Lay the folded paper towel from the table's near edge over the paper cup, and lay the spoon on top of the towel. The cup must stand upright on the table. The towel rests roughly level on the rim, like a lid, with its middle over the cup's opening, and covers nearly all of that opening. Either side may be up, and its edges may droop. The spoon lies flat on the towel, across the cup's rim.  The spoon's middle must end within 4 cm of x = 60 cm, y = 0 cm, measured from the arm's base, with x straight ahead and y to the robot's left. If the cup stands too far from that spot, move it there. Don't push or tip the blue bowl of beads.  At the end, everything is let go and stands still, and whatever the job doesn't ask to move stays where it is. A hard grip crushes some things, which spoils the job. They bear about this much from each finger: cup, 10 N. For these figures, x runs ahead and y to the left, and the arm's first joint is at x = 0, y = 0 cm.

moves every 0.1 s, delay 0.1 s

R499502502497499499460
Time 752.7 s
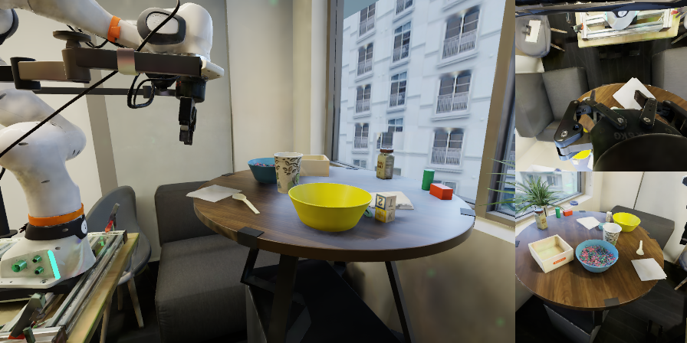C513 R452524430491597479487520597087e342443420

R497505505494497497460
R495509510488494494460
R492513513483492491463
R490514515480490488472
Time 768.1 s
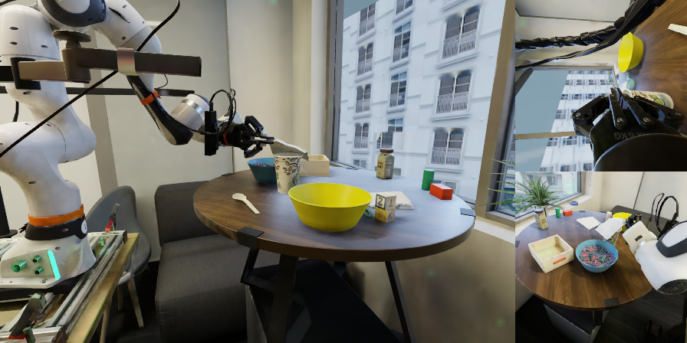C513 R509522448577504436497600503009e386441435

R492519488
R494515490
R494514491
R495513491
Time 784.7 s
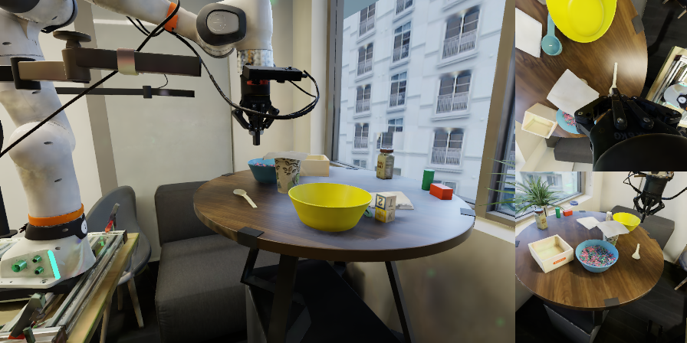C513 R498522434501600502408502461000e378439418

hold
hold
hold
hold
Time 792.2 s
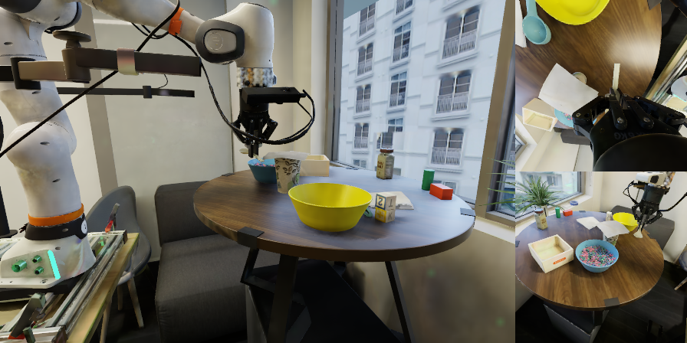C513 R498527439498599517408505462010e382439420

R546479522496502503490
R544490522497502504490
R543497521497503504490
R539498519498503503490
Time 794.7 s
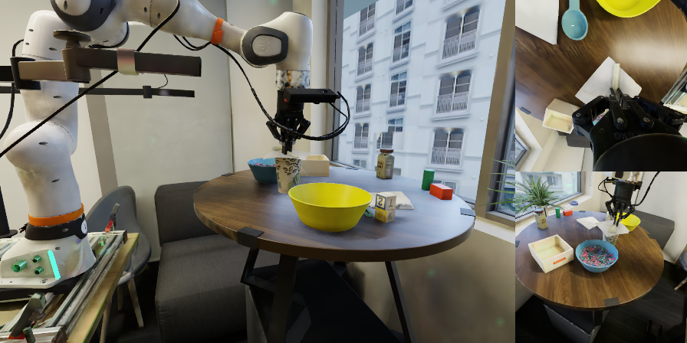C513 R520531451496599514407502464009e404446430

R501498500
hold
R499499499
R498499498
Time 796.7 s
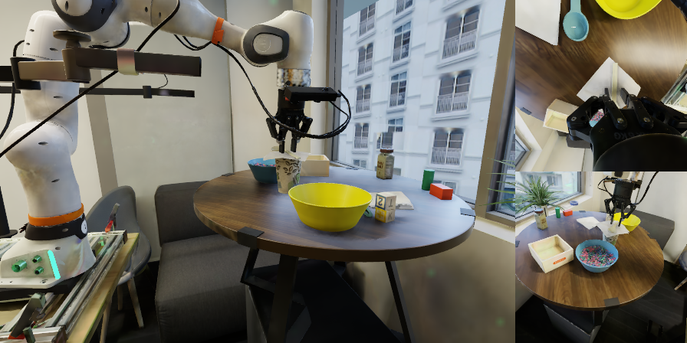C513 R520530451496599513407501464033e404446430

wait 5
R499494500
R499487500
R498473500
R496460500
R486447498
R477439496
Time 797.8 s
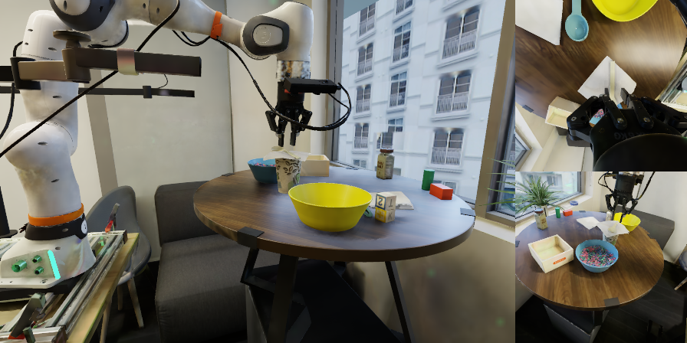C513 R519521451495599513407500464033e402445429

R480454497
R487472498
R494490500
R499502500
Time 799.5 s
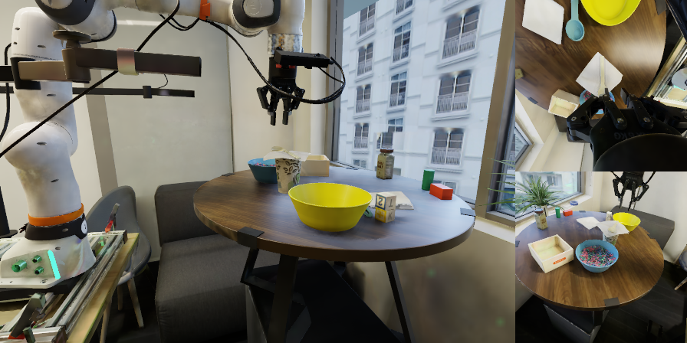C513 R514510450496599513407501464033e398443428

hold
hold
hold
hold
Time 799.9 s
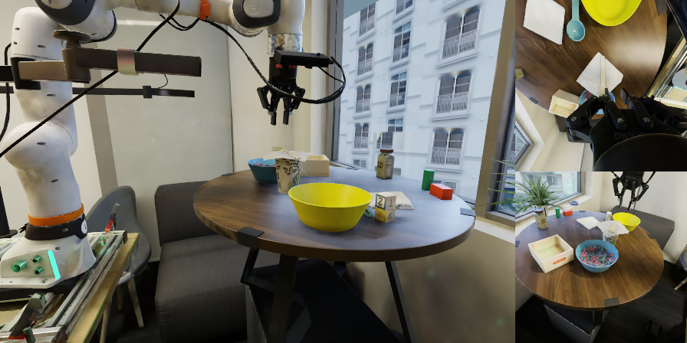C513 R514510450496599513407501464033e398443428

hold
hold
hold
hold
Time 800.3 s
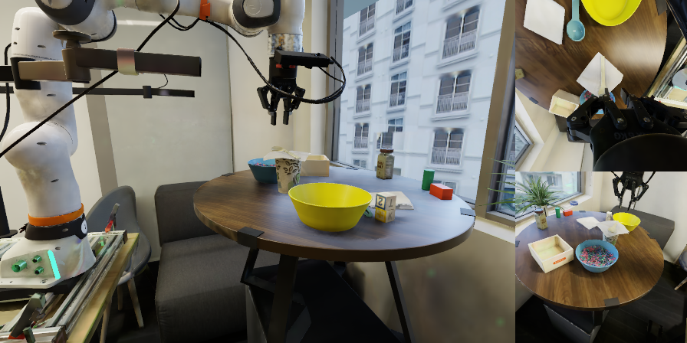C513 R514510450496599513407501464033e398443428

done
